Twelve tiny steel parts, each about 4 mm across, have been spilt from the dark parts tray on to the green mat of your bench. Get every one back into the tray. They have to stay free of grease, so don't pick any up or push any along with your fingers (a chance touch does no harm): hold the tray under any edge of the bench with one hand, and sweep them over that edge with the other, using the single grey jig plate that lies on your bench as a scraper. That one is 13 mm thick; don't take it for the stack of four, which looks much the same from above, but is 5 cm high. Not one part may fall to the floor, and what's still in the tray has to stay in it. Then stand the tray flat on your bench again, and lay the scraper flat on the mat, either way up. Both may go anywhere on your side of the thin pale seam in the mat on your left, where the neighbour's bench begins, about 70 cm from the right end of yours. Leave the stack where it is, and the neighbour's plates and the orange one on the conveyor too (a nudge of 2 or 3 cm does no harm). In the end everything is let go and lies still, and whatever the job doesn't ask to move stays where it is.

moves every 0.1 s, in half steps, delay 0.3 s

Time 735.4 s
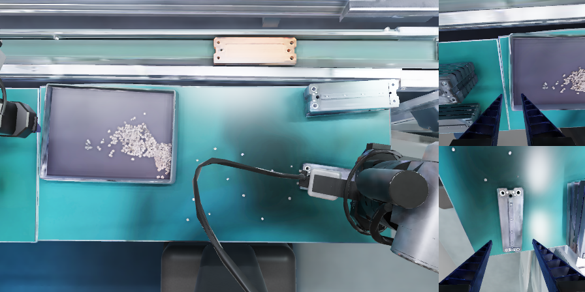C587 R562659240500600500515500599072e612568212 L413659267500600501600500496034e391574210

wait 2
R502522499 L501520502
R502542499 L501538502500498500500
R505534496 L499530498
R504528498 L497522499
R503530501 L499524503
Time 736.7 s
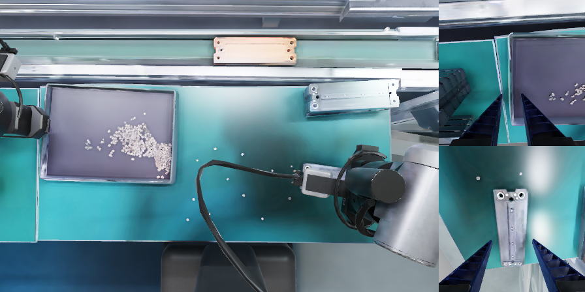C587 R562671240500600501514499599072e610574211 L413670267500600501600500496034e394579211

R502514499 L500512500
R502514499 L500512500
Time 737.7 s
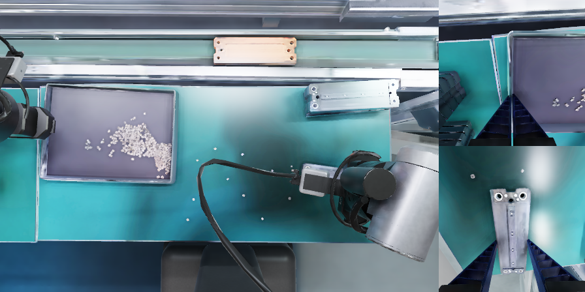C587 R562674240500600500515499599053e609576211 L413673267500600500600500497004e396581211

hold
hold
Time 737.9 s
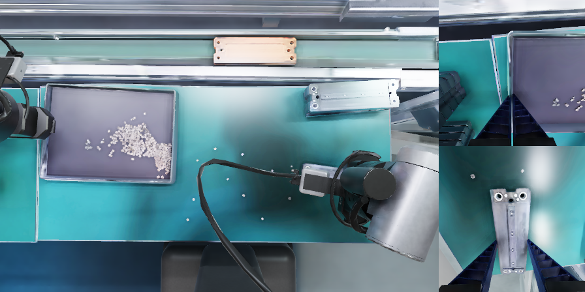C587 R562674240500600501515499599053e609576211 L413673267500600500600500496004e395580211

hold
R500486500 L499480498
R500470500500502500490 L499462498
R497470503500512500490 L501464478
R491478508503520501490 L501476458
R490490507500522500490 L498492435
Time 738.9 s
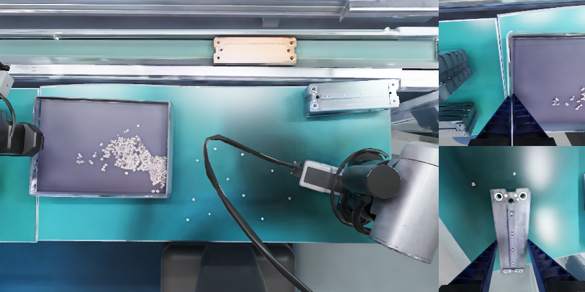C587 R561670240500600499529501596053e609575212 L412666257499600500600501497004e388575204

R491500504500524500490 L499500426500498500496
R494498502500514500490 L501500452
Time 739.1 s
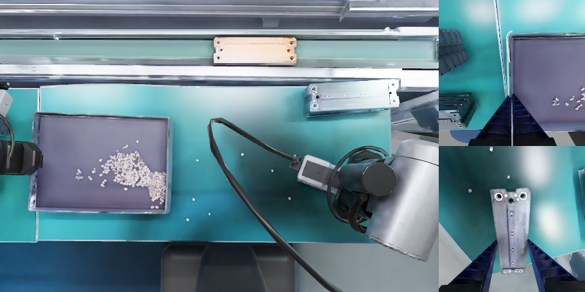C587 R560670240500600500537500593053e609576212 L411667250500600500600500497005e385572199

R494498502500514500490 L499500452e487486466
R493498505500520500490 L499500444e486474458
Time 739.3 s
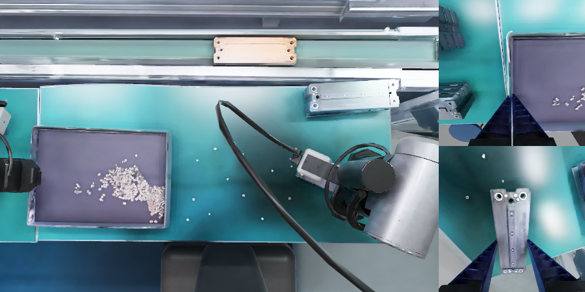C587 R559670241500600500545500590053e608576212 L411666243499600500600501497005e383569194

R491498504500522500490 L497502423
R494498502500514500490 L501500452
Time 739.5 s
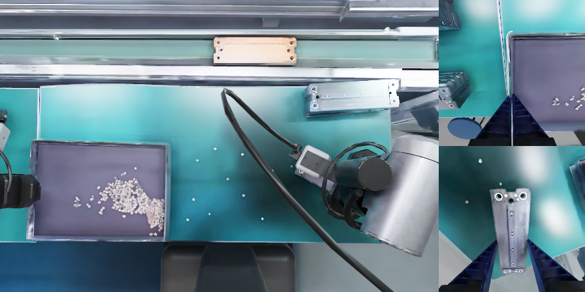C587 R559670241500600500549500587053e608577213 L410666238499600500600501498005e381566191

R494500502500516500490e496514495 L501500452
R493500503500522500490 L499500442
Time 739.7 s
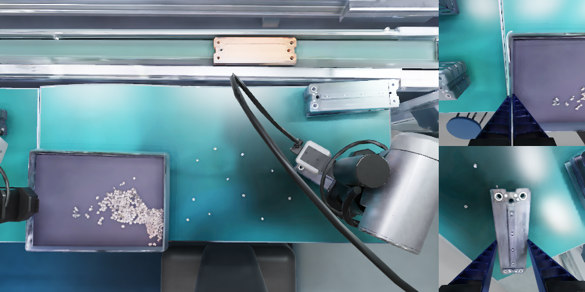C587 R558669241500600500557500582053e607578213 L410667229499600500600501498005e379563186

R491498504501524502490 L496500421
R495498504500514500490 L500500450
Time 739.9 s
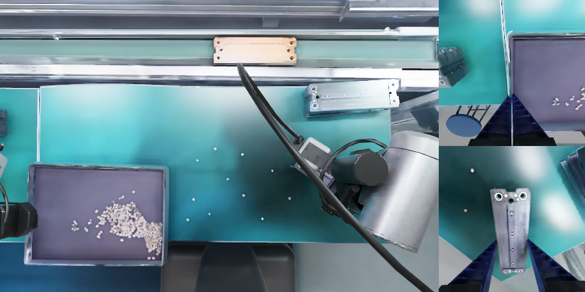C587 R557670241500600500561500579053e606579213 L410666226499600501600501498005e378559184

R494498502500514500490 L502500449
R491498504500520500490 L500500441
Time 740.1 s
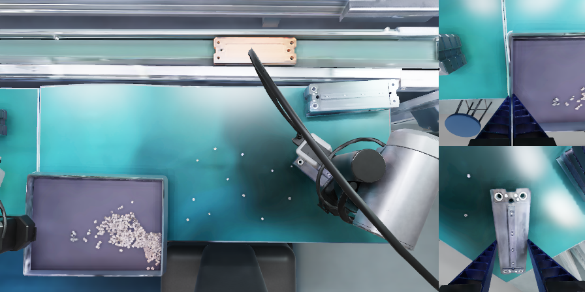C587 R556670241500600500567500575053e606580212 L409667220499600501600501498005e378556182

R491498504502522499490 L498500420
R494498502500514500490 L501500447
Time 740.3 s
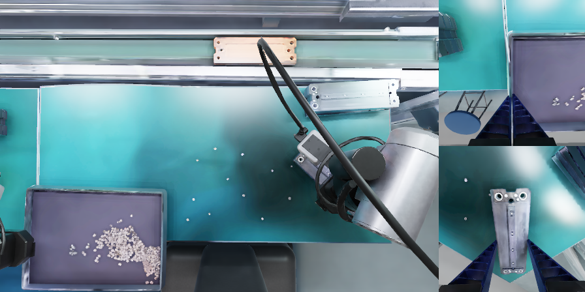C587 R556670241500600500571500570053e605581212 L409666214499600501600501498005e377551180

R494498502500514500490 L500502445497498499496
R491498504500520500490 L499502437
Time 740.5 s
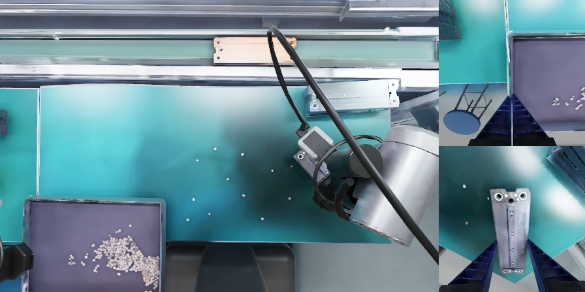C587 R555670242500600500576500565053e605581213 L408666209499600501600501498005e377547180

R491498504501522502490 L498500416
R495498504501514502490 L501500443
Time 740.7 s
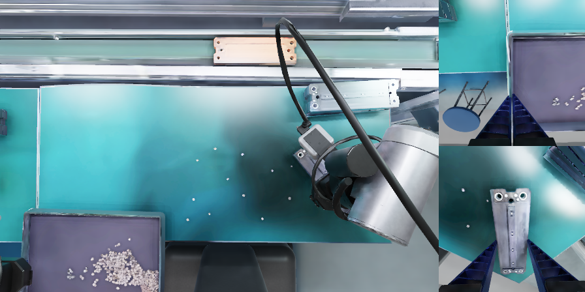C587 R555670242500600500579500561053e604582213 L408666204499600501600501498005e378544179

R494500502500514500490 L502502445
R493502503500518500490 L500502439
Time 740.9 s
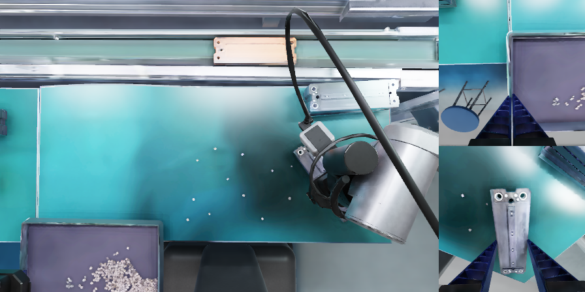C587 R554670242500600500583500555053e604583213 L407666197499600501600501499005e378541179

R494502502500514500490 L500502435
R499514503502508499507 L501520458
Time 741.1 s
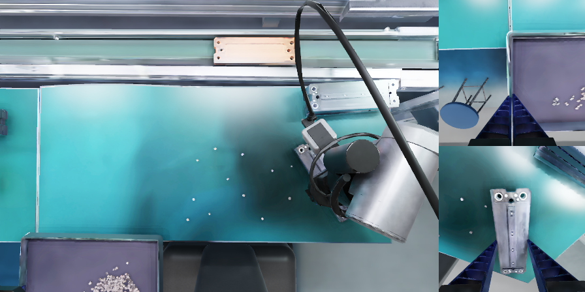C587 R553670242500600500586500551053e604583212 L407667192499600501600501499005e378538180

R499526503 L501540473
R499522498500502500514 L499560483
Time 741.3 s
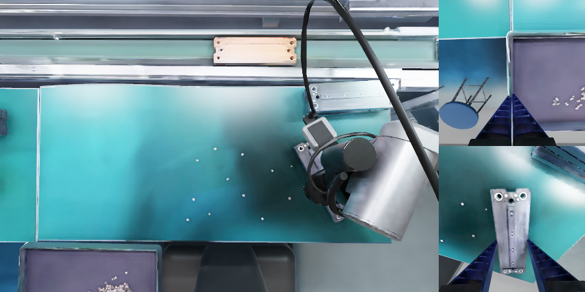C587 R552670242500600500589500546053e603584213 L406667186499600501600501499005e378537179

R500512500 L499570494
R498508501500502500496 L501568502e505578447
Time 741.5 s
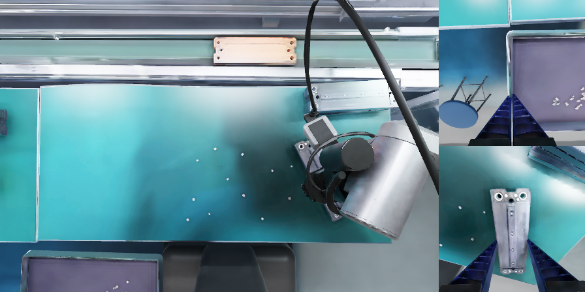C587 R552672243500600501590500544053e602585212 L407669183500600500600500498005e378540176

R494506496500506500488 L500566500e512574458
R486502493500512500492 L500568500
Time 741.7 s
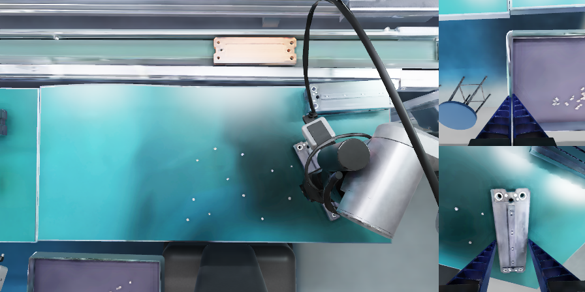C587 R552674243500600501590500543064e602586212 L406678181500600500600500498005e378549169

R476500491498516501500 L500546504500488500496
R466498487498518501500 L500522509500480500496
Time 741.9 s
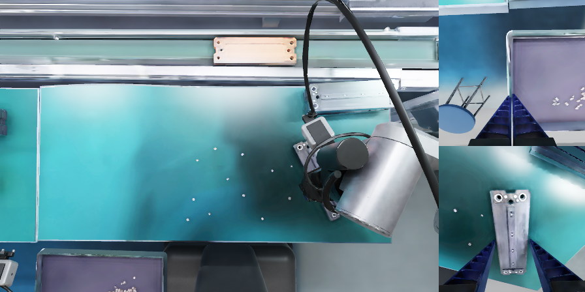C587 R552674243500600501591499542058e602586212 L407683181500600500600500498005e378555165

R454498485500524500500e474532496 L499508518500474500496
R444498481501528502500e466536497 L501504522500468500496
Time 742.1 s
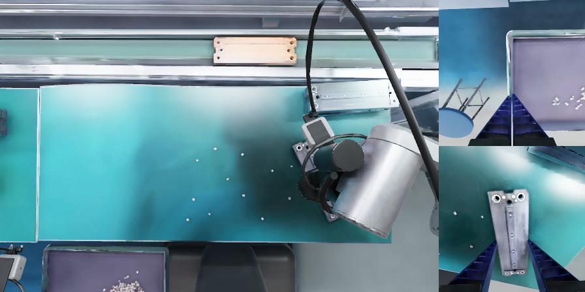C587 R551675242501600500593499537054e601587212 L406689181500600500600500500005e380561163

R430500480500532504500 L507502525502468499496
R429500487501534502500 L515500524502470499496
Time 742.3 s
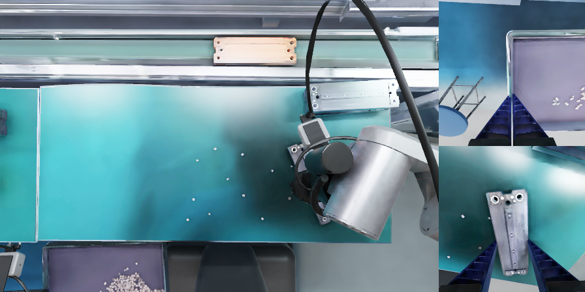C587 R548675241501600500595499530054e598590212 L406690182499600500600501508005e380563162

R429498492500532500500 L539500524499480498496
R435498496500530500500 L564500527499490498496
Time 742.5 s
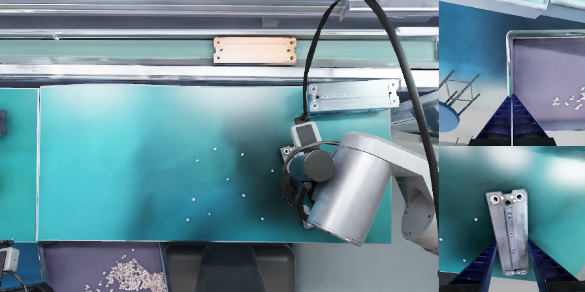C587 R541675239501600500598499519054e595593212 L406690184499600500598501519005e380564162

R453498503501522502500 L579500527
R469498505500514500500e482494519 L579500522
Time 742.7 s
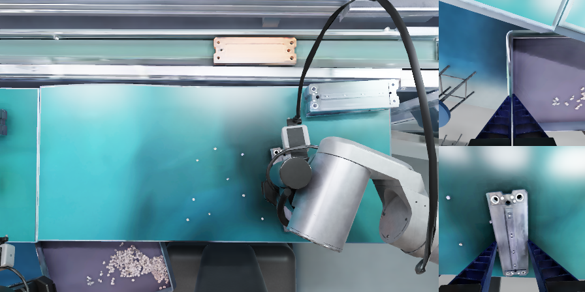C587 R532675237501600500600499503053e588597213 L408691187499600499595502530005e381568162

R476498506500512500500e486490523 L578500523
R482498504 L551500517e520540491
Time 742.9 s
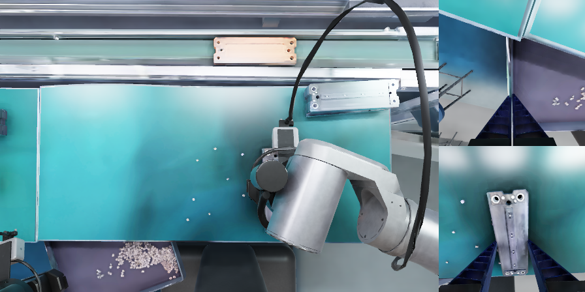C587 R527675237500600500600500495053e585599214 L416691190499600500595501532005e383572161

R479498502 L550500515e523540492
R471498504 L560500517
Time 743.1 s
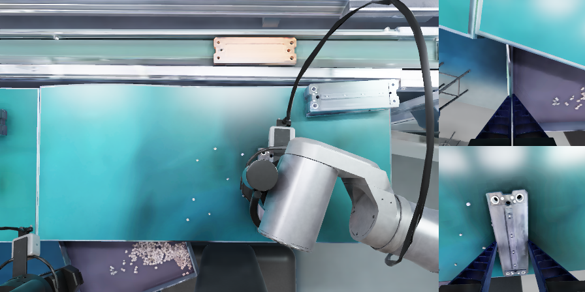C587 R525675237500600500600499491053e583599215 L421691191499600499595501532005e385576161

R465498504 L582500523501502497496
R478500505e485488522 L553500516
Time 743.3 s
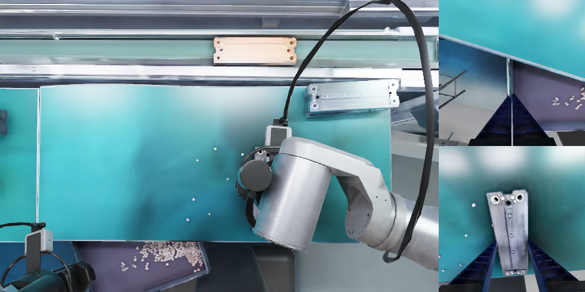C587 R524675237500600500599500489053e582598216 L426691193499600499595501532005e387581161

R478498505502502499460e484486524 L552498514501506497496
R475498507502502499460 L561500519502510499496
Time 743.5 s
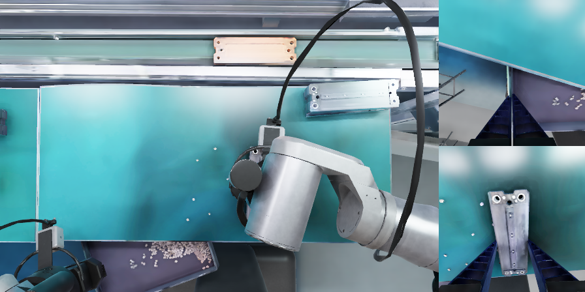C587 R520675237500600500599500489053e580599217 L432691194499600499595501532005e390586161

R469498505500500500460 L575500522501512497496
R486486504500500500460 L559498520499510498496
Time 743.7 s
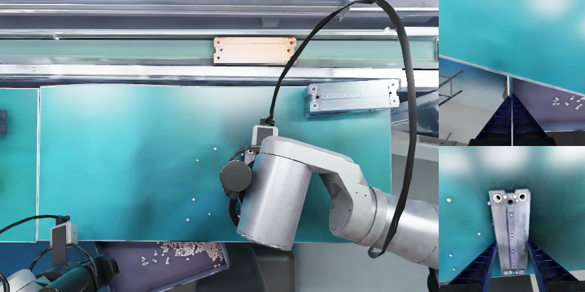C587 R518675237500600500599500489053e577598219 L437691196499600500595501530005e393591162

R505474502500500500460 L549500518499510498496
R507472512500494500490e512472523 L531500511501506497496
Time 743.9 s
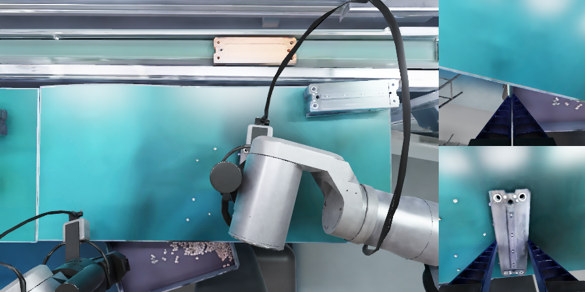C587 R515675238500600500599500489053e575598221 L445691198499600500597501526005e397596165

R501474522503488501490e505466531 L514500503
R500484535504478500490
